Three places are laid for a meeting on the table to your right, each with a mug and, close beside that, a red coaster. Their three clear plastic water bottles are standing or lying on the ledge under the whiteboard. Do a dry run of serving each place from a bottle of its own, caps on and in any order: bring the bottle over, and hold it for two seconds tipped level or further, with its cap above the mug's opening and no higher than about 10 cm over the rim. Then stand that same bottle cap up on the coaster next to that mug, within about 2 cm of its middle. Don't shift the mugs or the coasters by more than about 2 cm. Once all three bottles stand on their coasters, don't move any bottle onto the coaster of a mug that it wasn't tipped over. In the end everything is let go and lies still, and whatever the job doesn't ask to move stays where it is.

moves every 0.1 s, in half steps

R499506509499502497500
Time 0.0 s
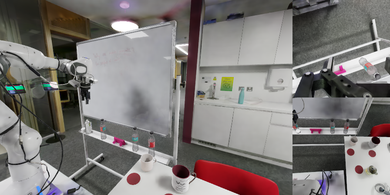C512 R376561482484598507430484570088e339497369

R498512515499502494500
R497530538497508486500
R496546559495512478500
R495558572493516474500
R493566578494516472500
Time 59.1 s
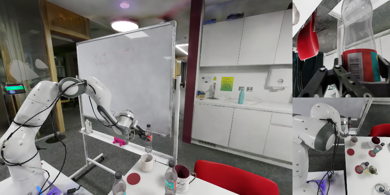C512 R508634475579560512485500599059e396520415

R502504501
R502504501
R502504501
R501504503502502504490
R495500511511514512490
R491494518518524521490
R485490524522528528490
R481488526525528532490
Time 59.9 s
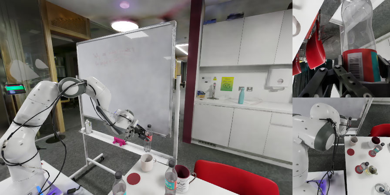C512 R507634476574567506500492600059e396520415

R477484521528528534490
R473482516529528537490
R472482506528528539490
R471484494525528539490
R472484485522526540490
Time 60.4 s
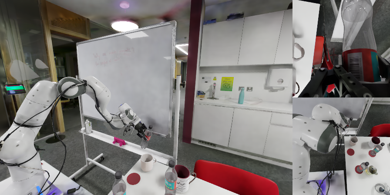C512 R503634479557582504525478594059e397519411

R469484481521526542490
R471484479520524543490
R472484478520524543490
R474482477520522543490
R478482479522522544490
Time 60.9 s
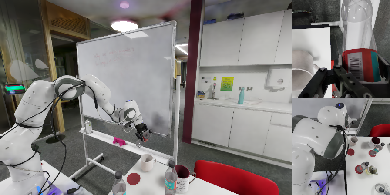C512 R497635474531595506548478585059e400518404

R482480479525520544490
R488478481525518544490
R491478480527516543490
R494480482529516544490
R498482485532516543490
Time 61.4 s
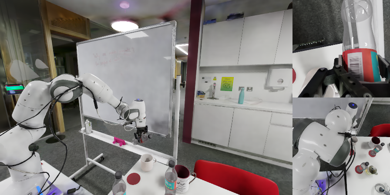C512 R491634468504598517564484575059e403518395

R500484486532516543490
R500484486535516543490
R501482487536516544490
R501480484537516542490
R503478483537514542490
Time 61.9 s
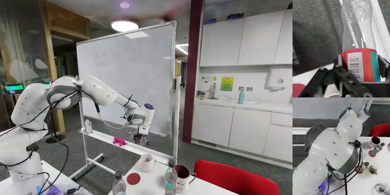C512 R487634463478591535575492566059e408522387

R503476483537514539490
R507476488534512536490
R510476492531512529490
R515476498523508519490
R515476498521508515490
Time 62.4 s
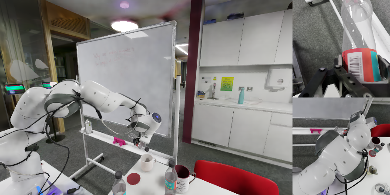C512 R484634460463578550580499560059e413527379

R514474497521508515490
R511474493522510518490
R512474489523510519490
R516476489519508514490
R520478494515506507490
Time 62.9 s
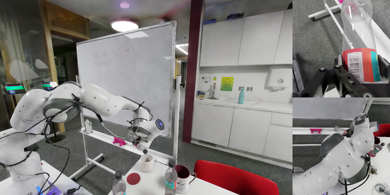C512 R482633458457569558582503558059e414530376

R522478499511504502490
R521476501509504501490
R521476501507504500490
R522476499507504500490
R518482497504504500490
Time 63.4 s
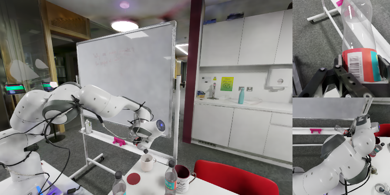C512 R483631458457567560582501557059e415531375

R512490496
R506498499
hold
R498502503
hold
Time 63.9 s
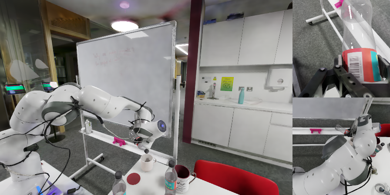C512 R485630458458566562583501556059e415531374

hold
hold
hold
hold
hold
hold
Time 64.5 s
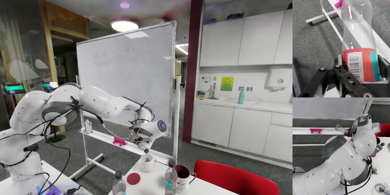C512 R485630458457566562583501556059e415531374

hold
hold
hold
hold
hold
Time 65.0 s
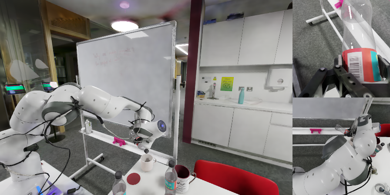C512 R485630458457566562583501556059e415531374

hold
hold
hold
hold
hold
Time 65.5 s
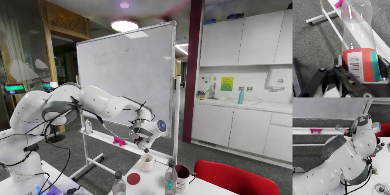C512 R485630458458566562583501556059e415531374

hold
hold
hold
hold
R501502494497500498490
R501500491490500496490
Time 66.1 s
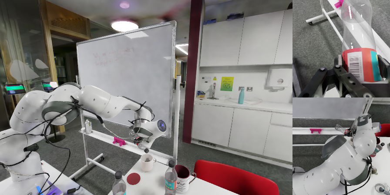C512 R485630458458567561583501556059e415530374

R501496475476498490490
R502492463463498484490
R501486453452498479490
R497484448447500476490
R495484445446500473490
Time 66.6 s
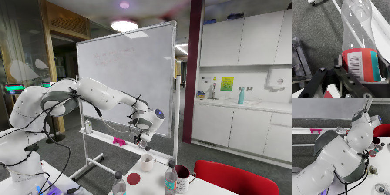C512 R486628452464582543583507556059e410524379

R492486441446500473490
R490488437447500472490
R489490434447500472490
R486490435449500473490
R486490435449498473490
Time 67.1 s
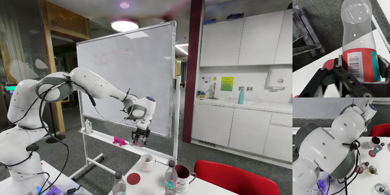C512 R486623441478597512584512552059e399514387

R485488437450498471490
R487488438450498471490
R485490437451498469490
R484490438453496470490
R484492438454496469490
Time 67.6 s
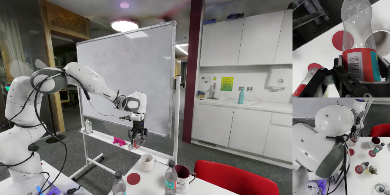C512 R485619429496598479587514547059e390508391

R483492440454494469490
R485494441454494469490
R484496443456494468490
R483502444456492468490
R482504446456492468490
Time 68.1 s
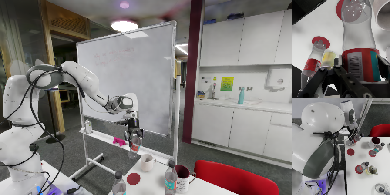C512 R484616418516586451589509544059e383504394

R484518450456492468490
R484526454456492468490
R484554469461492471490
R483576485470492476490
R488588497476492482490
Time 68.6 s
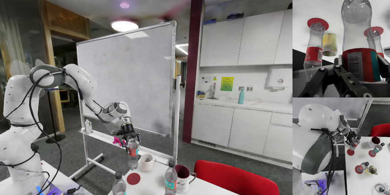C512 R482621411533567434590500544059e383505397

R492582502480492487490
R498574503485492493490
R501562506491494499490
R502548504494494501490
R504540505496494502490
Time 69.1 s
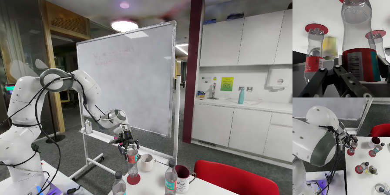C512 R480631410537561430589497545059e388509401

R505538508496494502490
R505536510496494502490
R504538512497492505490
R504540512497492505490
R506536513497492505490
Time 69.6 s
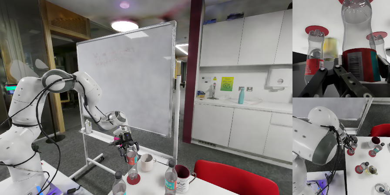C512 R480634410537561430589498545059e390510401

R506538513498494503490
R508540514498494503490
R509536513498492503490
R510532514498492503490
R509528515500492504490
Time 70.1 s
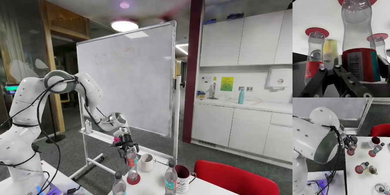C512 R480636409537560429589498545059e391511402

R509524515500492504490
R509524515500492504490
R508524514500492504490
R506524513500494504490
R505518510
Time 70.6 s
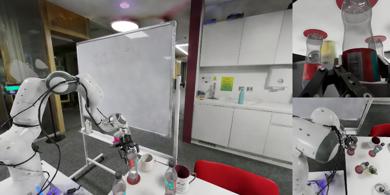C512 R480638411538560430588498547059e392512403

R503510507
R502504504
R502504504
R502504504
R501504503
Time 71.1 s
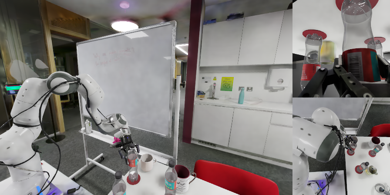C512 R481638411538560430588499547059e393512403

R501504503
R501504503
R501504503
R501504503
R501504503
R501504503
R501502503502500501530
R501502503502500501530
R501502503502500501530
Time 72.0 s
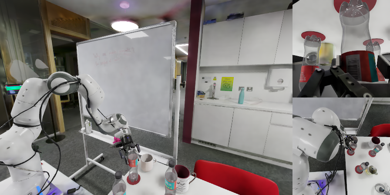C512 R481639412539561431588499548071e393512403

R496496495500502500522
R485478505498502499514
R476460520498502499505
R462438542
R450414558
